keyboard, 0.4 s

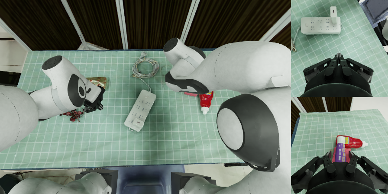R 295 758 408, 57 82 -6, -10 -1 -100, 64. L -208 732 251, 23 97 -12, -45 0 -89, 1. Camera 852, 2 92 38, 100 -2 0

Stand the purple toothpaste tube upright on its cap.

R> x54 L> x1
